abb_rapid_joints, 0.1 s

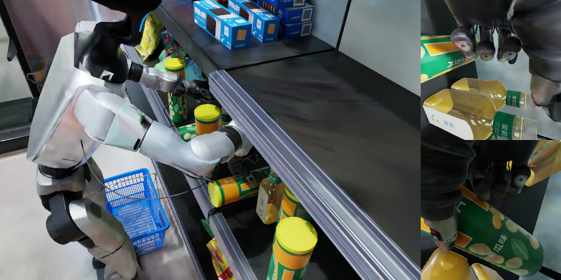R joints -93 -45 68 27 -109 -58 -11, 333 -80 73, 44 -45 -78, 14 -82 55, 59, tips -11 -57 143, -10 -141 140, 8 -81 91, 21 -85 88, 33 -90 77. L joints -29 37 -15 12 -49 -9 3, 311 192 176, 25 -96 -13, 84 28 -46, 65, tips -45 74 111, -37 164 107, -15 99 72, 1 101 74, 16 98 65. Camera 59 -638 710, 21 75 -63, 96 -27 0
T_ROB_R: MoveAbsJ [-92.9,-45.1,68.0,26.8,-108.8,-57.8,-11.4], vmax, fine, tool0;
T_ROB_R: g_MoveTo 59.4;
T_ROB_R: Set_thumb [-11.1,-57.2,142.8];
T_ROB_R: Set_index [-10.4,-141.4,140.2];
T_ROB_R: Set_middle [7.8,-81.2,90.9];
T_ROB_R: Set_ring [20.5,-84.6,88.0];
T_ROB_R: Set_little [32.9,-89.5,77.0];
T_ROB_L: MoveAbsJ [-28.6,37.5,-15.3,12.2,-48.8,-9.0,2.9], vmax, fine, tool0;
T_ROB_L: g_MoveTo 65.0;
T_ROB_L: Set_thumb [-45.2,74.5,111.4];
T_ROB_L: Set_index [-36.9,163.7,106.7];
T_ROB_L: Set_middle [-15.2,98.9,71.8];
T_ROB_L: Set_ring [1.2,101.1,73.6];
T_ROB_L: Set_little [15.6,98.2,65.3];

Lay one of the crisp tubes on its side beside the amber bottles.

T_ROB_R: MoveAbsJ [-93.6,-45.2,67.1,26.5,-108.5,-57.4,-10.9], vmax, fine, tool0;
T_ROB_R: g_MoveTo 39.9;
T_ROB_R: Set_thumb [-11.3,-56.9,142.8];
